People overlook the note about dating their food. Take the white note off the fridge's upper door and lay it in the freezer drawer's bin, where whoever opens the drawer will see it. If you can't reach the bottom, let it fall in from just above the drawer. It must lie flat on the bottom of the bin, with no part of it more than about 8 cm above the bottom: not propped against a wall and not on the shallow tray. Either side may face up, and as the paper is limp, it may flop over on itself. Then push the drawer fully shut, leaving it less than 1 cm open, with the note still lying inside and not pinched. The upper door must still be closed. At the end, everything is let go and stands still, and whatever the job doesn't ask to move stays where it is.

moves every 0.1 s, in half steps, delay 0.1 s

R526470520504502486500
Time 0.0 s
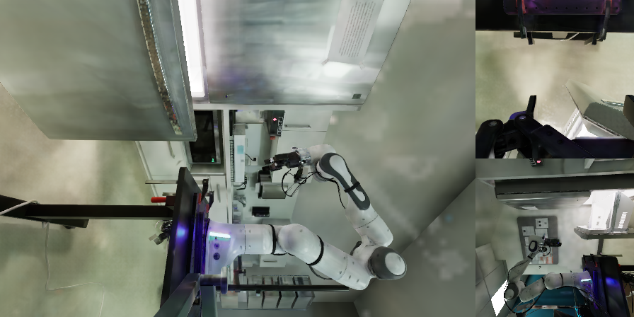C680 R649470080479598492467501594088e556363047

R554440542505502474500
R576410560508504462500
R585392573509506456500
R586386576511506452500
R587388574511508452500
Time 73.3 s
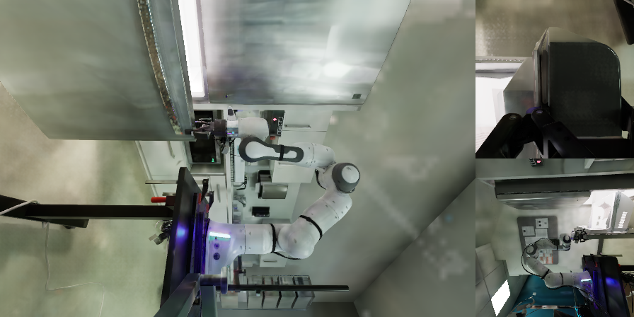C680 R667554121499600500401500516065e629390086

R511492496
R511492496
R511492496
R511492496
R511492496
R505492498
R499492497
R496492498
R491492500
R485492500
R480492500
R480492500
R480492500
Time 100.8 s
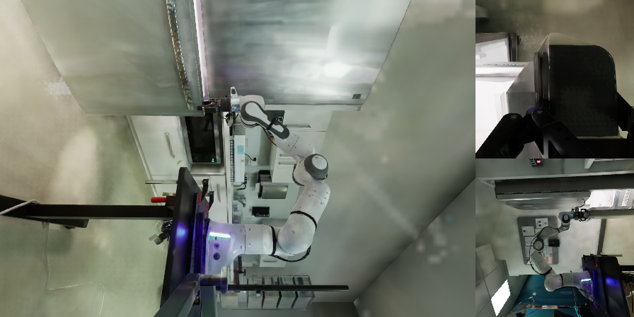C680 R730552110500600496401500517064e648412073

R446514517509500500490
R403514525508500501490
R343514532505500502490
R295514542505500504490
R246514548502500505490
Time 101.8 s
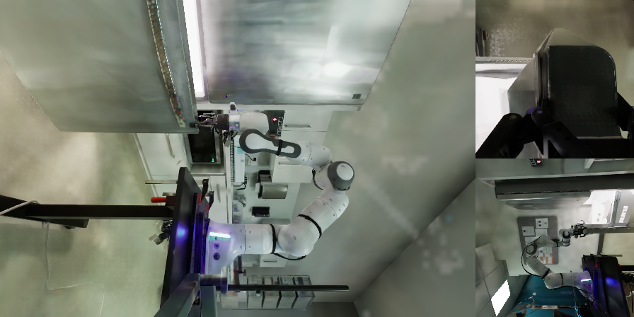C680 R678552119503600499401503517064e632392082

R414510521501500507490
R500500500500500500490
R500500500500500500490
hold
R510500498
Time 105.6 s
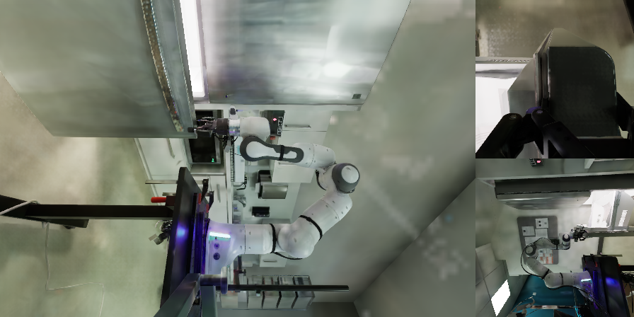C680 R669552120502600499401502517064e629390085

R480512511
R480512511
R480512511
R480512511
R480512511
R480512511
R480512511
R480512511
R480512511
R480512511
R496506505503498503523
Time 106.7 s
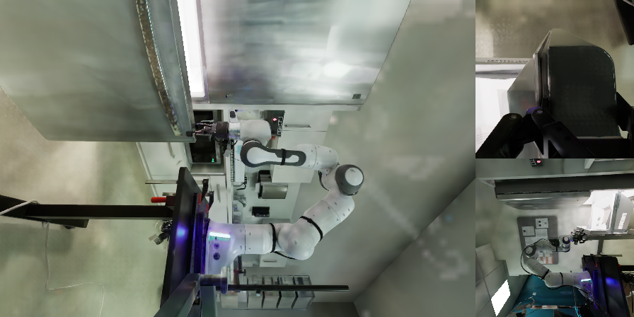C680 R665552121502600499401502517064e626388086

R511500500503498503523
R511488500503498503523
R508480501502498505518
R501454503501496507508
R493430506499496508500
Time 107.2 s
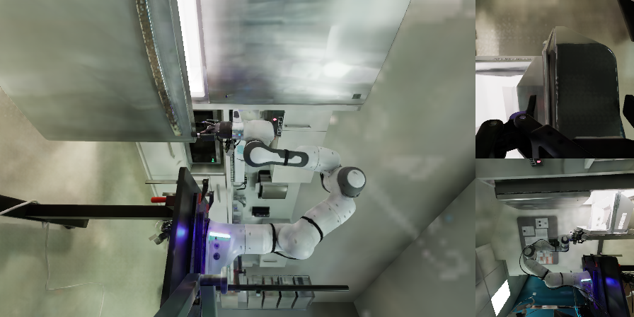C680 R667547121503600500402503519087e624385084

R488438512501506507500
R484452517503518508500
R478480521506530507500
R476502524507538510500
R476516529508544510500
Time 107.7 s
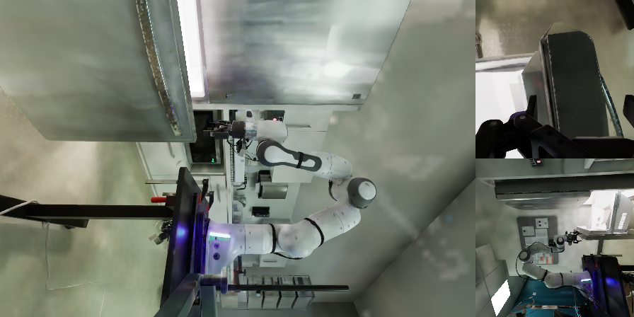C680 R665535123504600502405503531087e617377079

R477522536509546509500
R479524541510546507500
R478526545511546505500
R479526546511546505500
R481526542511546505500
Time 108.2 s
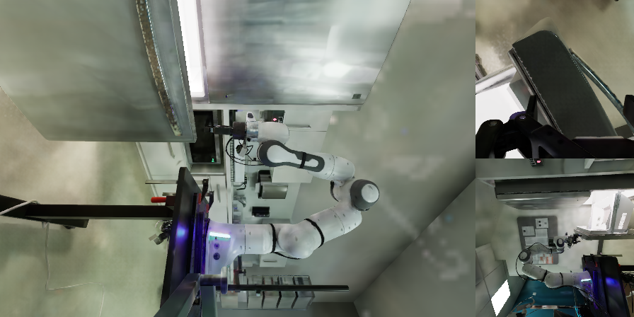C680 R661534127503600506420499559087e615376080

R484528541508546506500
R485528539508546506500
R485528539509546504500
R485530539509548504500
R485532537507548503500
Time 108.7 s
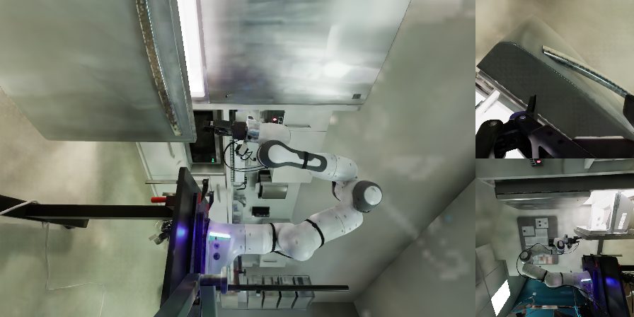C680 R657534133505599511443494582087e612376083

R485532537507548503500
R485534537507546503500
R486536535506546505500
R487538534506546505500
R489540534506546505500
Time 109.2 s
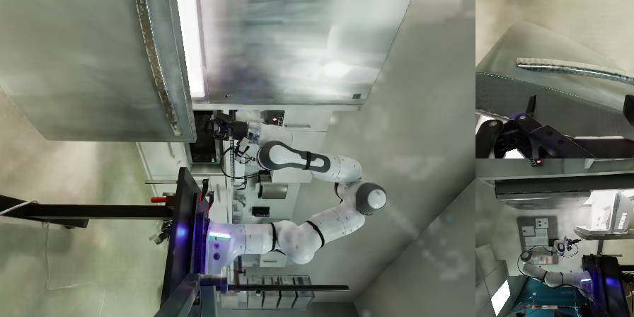C680 R653533138508599514473488596087e609376087

R490542533505544502500
R491542531503538503500
R492544527503532503500
R493542525503528503500
R496542523503528503500
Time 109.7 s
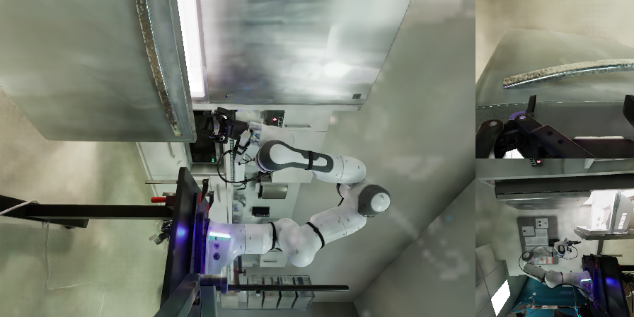C680 R650533143512598516501483599087e606376091

R496544523501528503500
R497544521501522503500
R499544517499512502500
R502544514
R507542510
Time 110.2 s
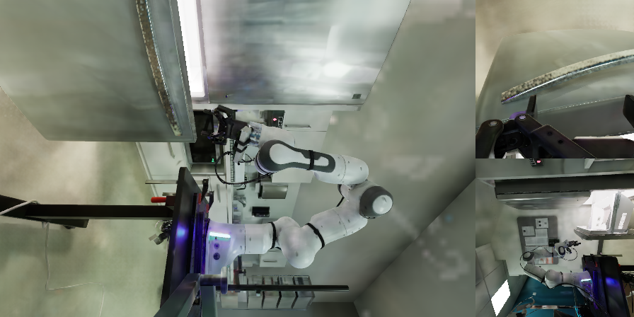C680 R648533145514597517517480597087e604377094

R509542509
R507542508
R505542509497496503500
R502538505497494503500
R497532501497494503500
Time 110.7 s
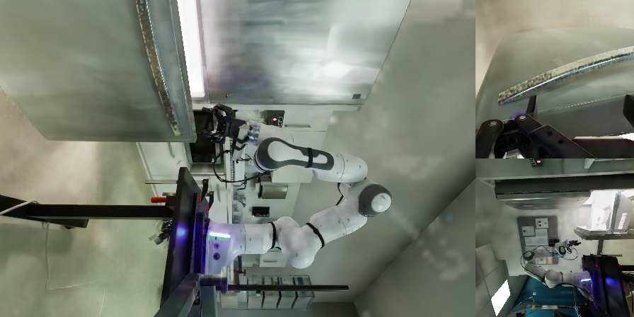C680 R649535146515597517518480596087e605378095

R495522498
R495510498
R496500498
R498494499
R499492497
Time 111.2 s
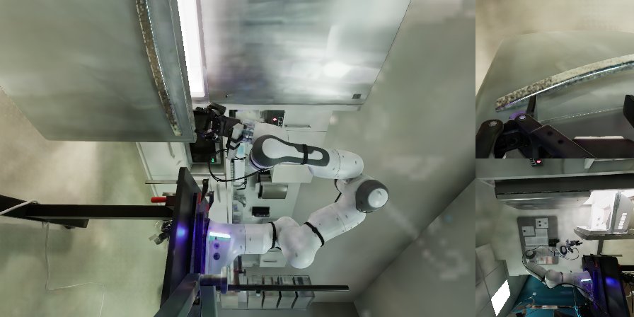C680 R649540146513598516516482597087e608381098

R500492496
R500492496
R499492497
R496494498
R495494498
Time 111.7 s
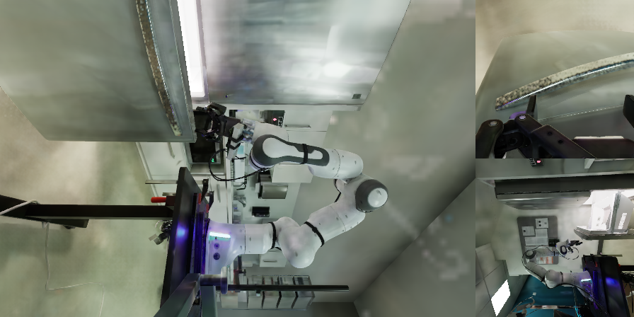C680 R649539146513598516516482597087e608381098

R495496496
R495498496
R495500496
R497500497
hold
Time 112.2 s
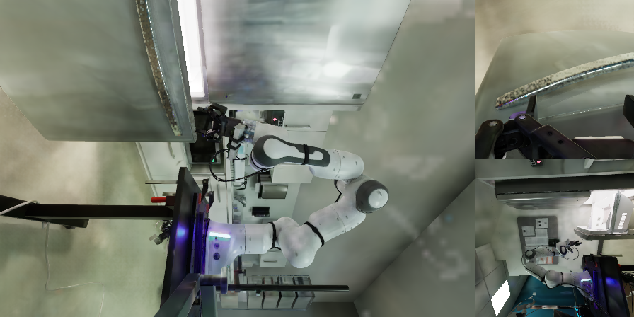C680 R649539146513598516516482597087e608381097

hold
hold
hold
R500526500500502500460
R502554501501502498460
R513570499502502496460
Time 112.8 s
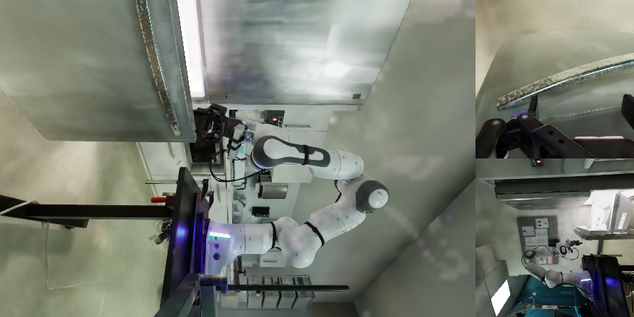C680 R649539146513598516516482597080e609381097

R529582498504502495460
R548568500505502494460
R562552504506500492460
R568534504507500490460
R569522507507500490464
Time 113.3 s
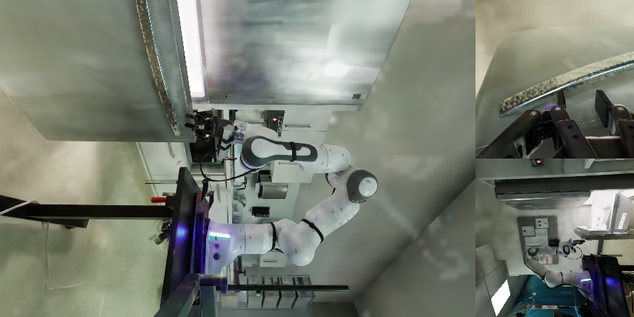C680 R653547143516597517517480596032e617388099

R575518505507500490473
R595518499507502485483
R621518489507504484492
R643518479507506479500
R648518479507506479500
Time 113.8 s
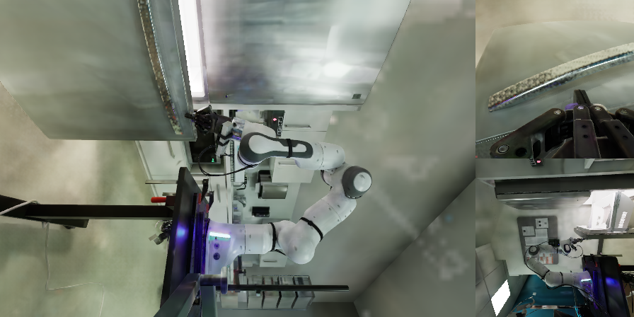C680 R660548144518596520516477596000e621391097

R655518478506506476500
R656518476506506476500
R643518479505506478500
R644518477505506478500
R646518478506506476500
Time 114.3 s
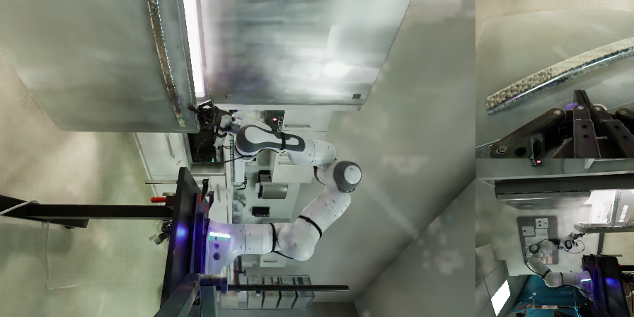C680 R678548141526594523517473595000e629395093

R637520478504504476500
R641520478505506474500
R646520478505506474500
R639520479504506476500
R641520478505506474500
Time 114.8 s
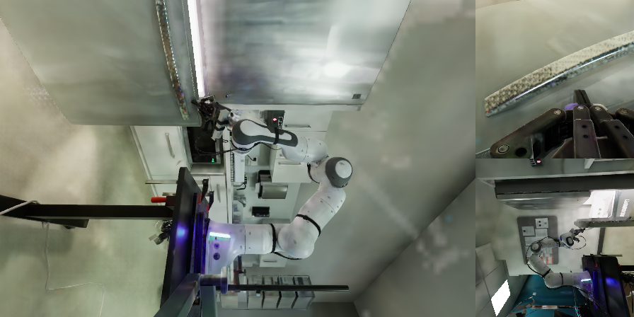C680 R694548139534591525517468593000e634400090

R644520477505506474500
R637522478504506476500
R640522477504506476500
R644522477505506474500
R635522477504506476500
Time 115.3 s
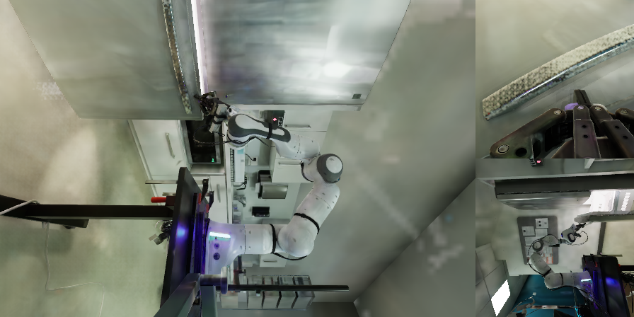C680 R711548136543587526518464592000e640406088

R638522476504506476500
R640522477504506476500
R633522478504504476500
R635522477503506473500
R638522476503506473500e531594499
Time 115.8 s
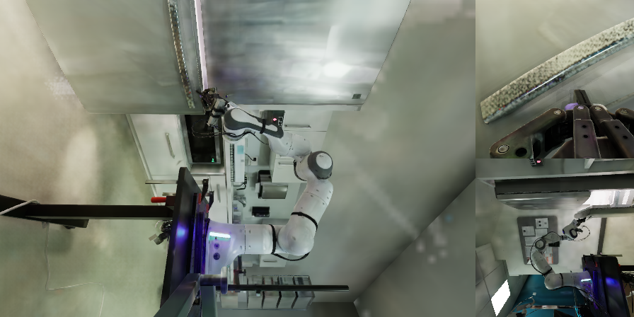C680 R728549133551582527518460590000e645414085

R629522477503506475500
R631522478504506476500
R633522477506508476500
R624522479506508476500
R624524479506510476500
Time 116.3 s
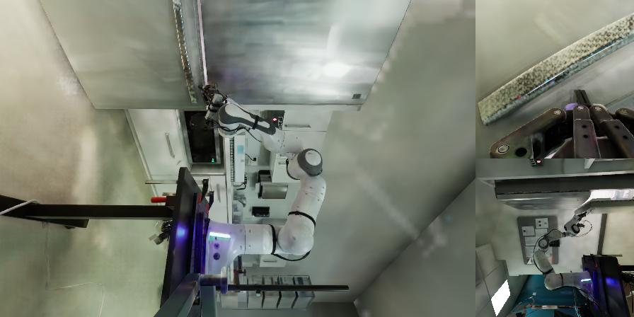C680 R745549131559576526516457589000e648423083

R617524478505510478500
R600524482506508481500
R591524484506506483500
R579524485505506485500
R570524485504504486500
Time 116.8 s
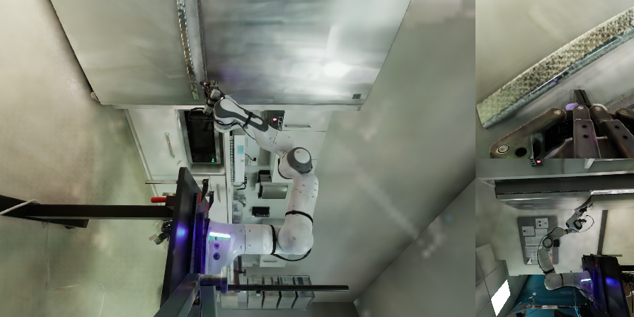C680 R760549128566570526515453587000e651433082

R553524489502504490500
R546524490501504492500
R542524490501502494500
R539522491502502495500
R539522491502502495500
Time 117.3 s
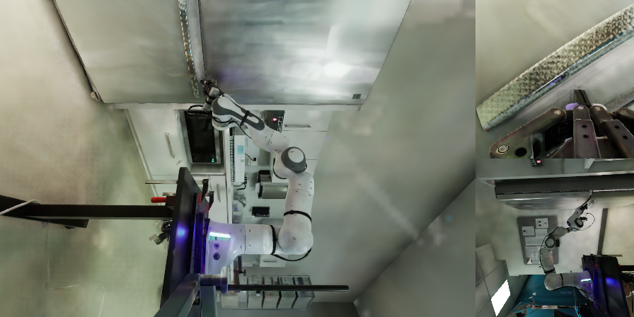C680 R766549127570567526515451586000e651438081

R539522491502502495500
R539522491502502495500
R533522491502502495500
R500500500500500500500
hold
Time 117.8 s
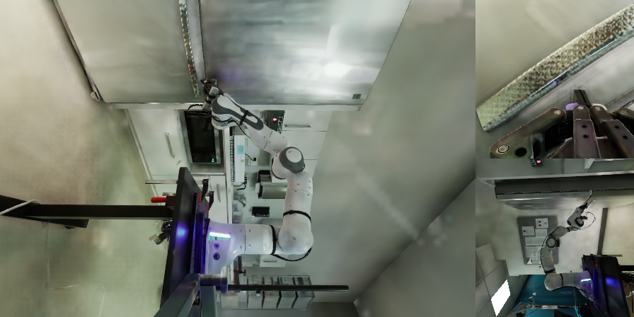C680 R769549127570567526515451586000e652440081

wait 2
R474486504498498504540
R447472507496496509540
R439470508495494511540
R420468512492494512540
R409474512492492514540
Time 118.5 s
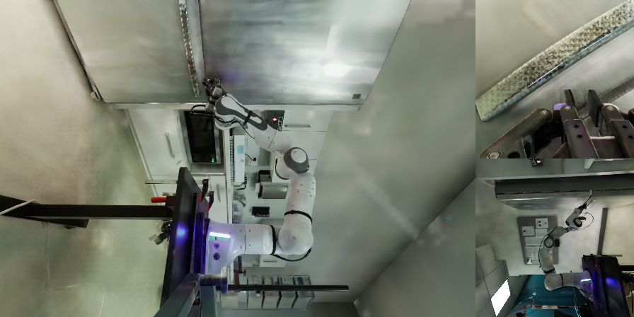C680 R766545127569568526515452586025e651434081

R406482510491492516540
R423492505492494512540
R432494500492496512539
R439498499492496512530
R444498499493496510522
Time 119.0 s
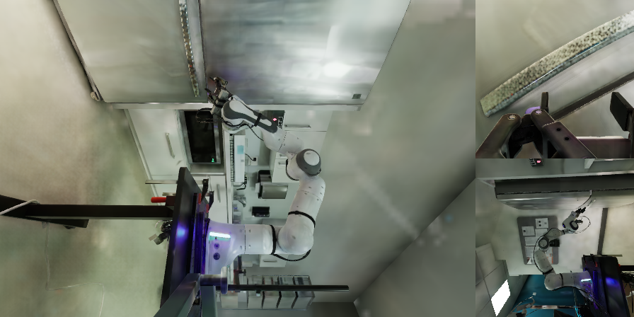C680 R756539130564572527514454588070e649422082

R449500501493496510512
R453500501494498508500
R457502503494498508500
R462504502493498506500
R463504503493498506500
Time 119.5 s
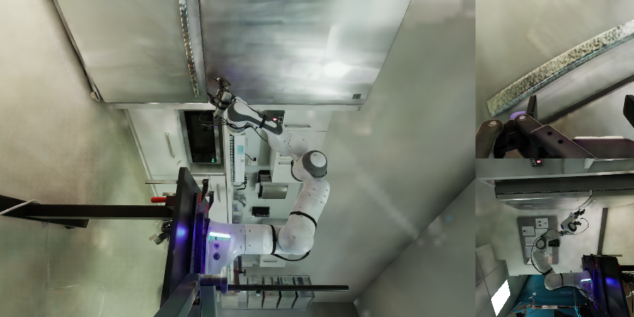C680 R750537130561574527515456588088e647416082

R467506500493498506500
R472508498493498506500
R478510495494498504500
R484510493494498504500
R485512493494498504500
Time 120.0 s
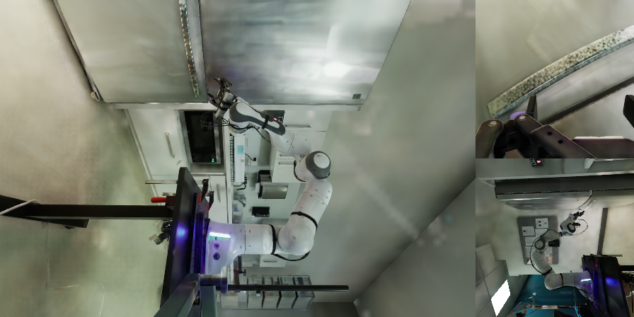C680 R748536131560575527515457589088e645413083

R487514494
R488512497
R490510498
R493506501
R495504502
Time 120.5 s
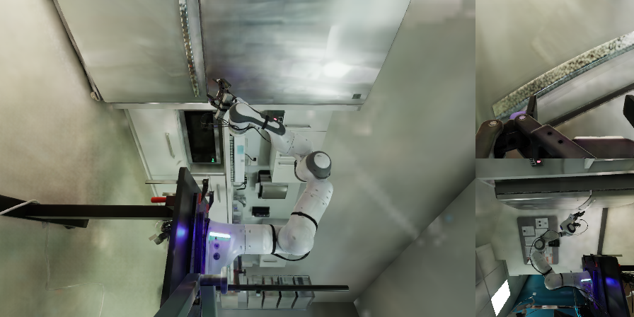C680 R746537130559577525515459590088e645413083

R499500502
R501500498
hold
hold
hold
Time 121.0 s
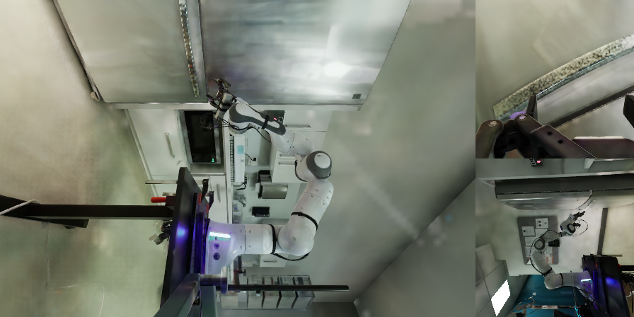C680 R746537130559577525515460590088e644412084

hold
hold
hold
hold
hold
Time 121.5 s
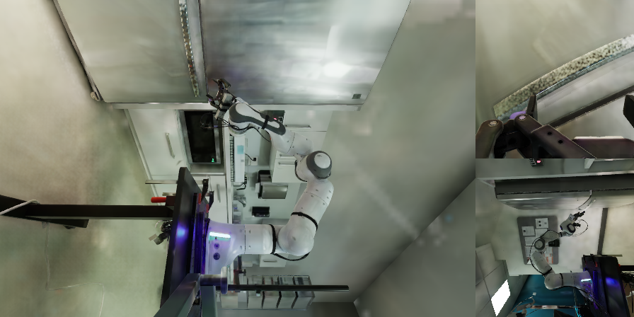C680 R746537130559577525515460590088e644412084

hold
hold
hold
hold
hold
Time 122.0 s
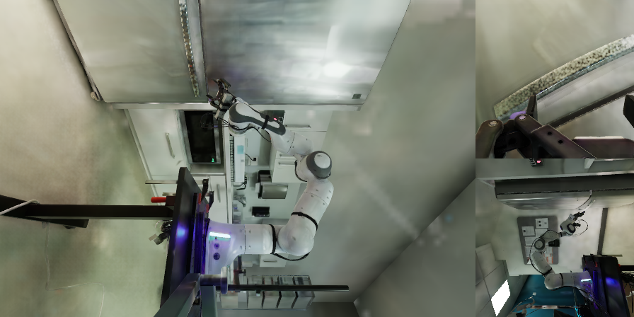C680 R746537130559577525515460590088e644412084

hold
hold
hold
hold
hold
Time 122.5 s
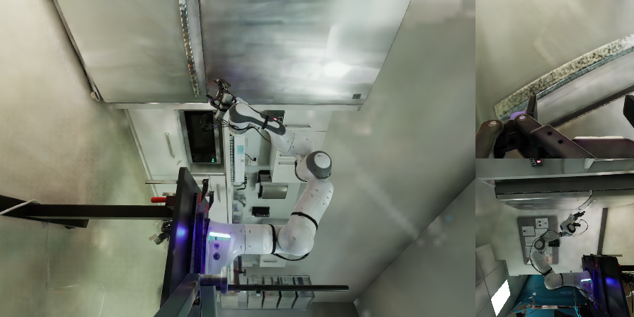C680 R746537130559577525515460590088e645412084

done
